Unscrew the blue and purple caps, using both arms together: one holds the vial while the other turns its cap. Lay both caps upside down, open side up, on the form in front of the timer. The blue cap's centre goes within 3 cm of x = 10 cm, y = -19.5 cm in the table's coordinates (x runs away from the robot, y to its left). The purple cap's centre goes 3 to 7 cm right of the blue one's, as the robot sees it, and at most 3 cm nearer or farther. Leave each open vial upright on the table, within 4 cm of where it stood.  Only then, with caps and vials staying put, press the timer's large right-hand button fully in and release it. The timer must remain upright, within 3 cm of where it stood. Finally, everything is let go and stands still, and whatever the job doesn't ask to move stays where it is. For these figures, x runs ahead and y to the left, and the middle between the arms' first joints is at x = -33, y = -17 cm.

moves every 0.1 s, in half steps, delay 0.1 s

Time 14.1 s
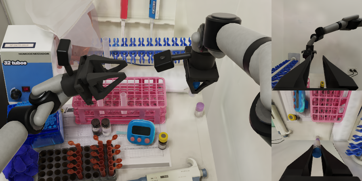C551 R538669390498600501502499600021e546581307 L494636378592461501497491400035e425634293

R479608511500522498490 L474486505485512483500
R486592499498508500490 L480488505487510485500
R494568496 L480490507489508487500
R494536500 L484492505490506491500
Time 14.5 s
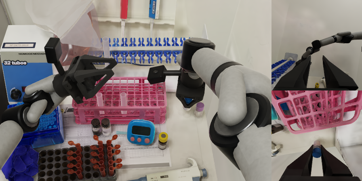C551 R537686392501600501518499598021e538594311 L489635379588453499489482402035e426635294

R498520506 L486488503492504492500
R494510504502500502515 L490490501496502494500
R494504502502500502515 L494494502
R496502500500500502511 L496496502
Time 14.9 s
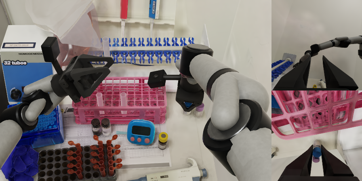C551 R537690392502600502519498598028e537598312 L487634379586448498485478404035e427635294

R496500500 L496496502
L496498502
L494498502
R498488500 L496498502
R498476500
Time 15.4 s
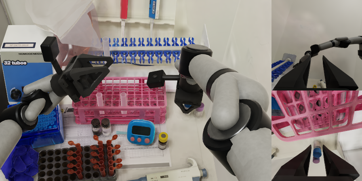C551 R536690392502600502519498598034e537598312 L487634379585448498485478404035e427635294

R498470500
R502466504
R508478502
R504490498
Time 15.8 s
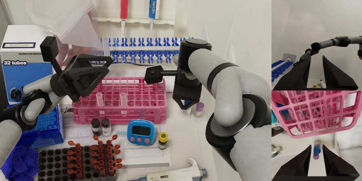C551 R535686393501600502517498598034e537595311 L487634380585448499485478404035e427635294

hold
hold
R504498500
R504498500
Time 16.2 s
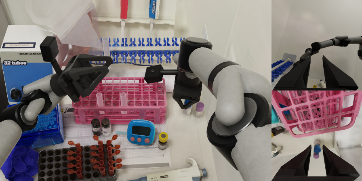C551 R535685392501600502517498598034e538594311 L487634380585448499485478404035e427635294

R510498499
R516500499
R516498501500500500478
R508500500500500500478
R500500500500498500488
R498500500500498500493
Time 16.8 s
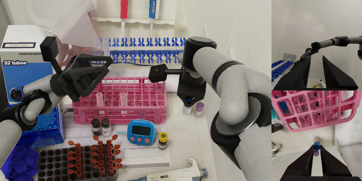C551 R537685392501600502519498598020e539594311 L487634380585448499485478404035e427635294

R498500500500498500492
R498500500500498500493
R498484500
R498468500
R496442502504494504490
